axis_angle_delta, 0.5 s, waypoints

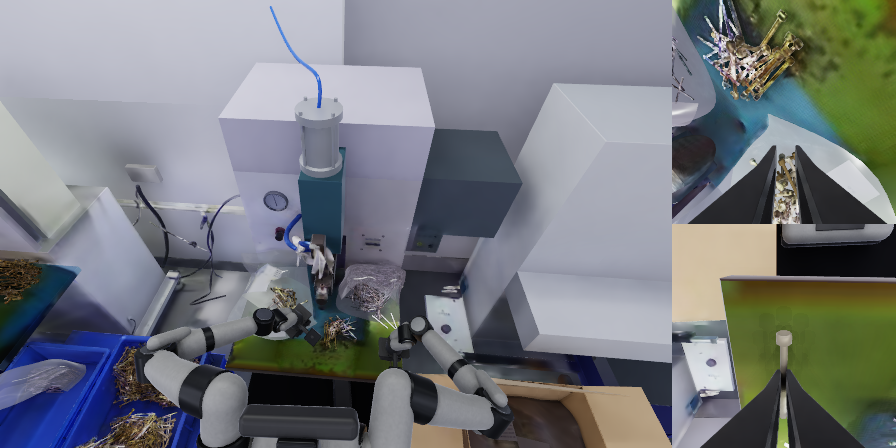R 342 -239 31, -1 0 -100, 5 100 0, 4. L 416 69 111, 24 -29 -93, -69 62 -38, 14. Camera -122 -59 1201, 69 2 -72, 3 -100 0

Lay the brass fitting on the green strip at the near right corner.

right position: 0.2 0.1 -0.8; rotation: 0.25 -0.58 -0.77 0.7; gripper: 1.6
left position: 3.1 1.8 -0.5; rotation: 0.36 0.18 0.91 20.5; gripper: 1.3
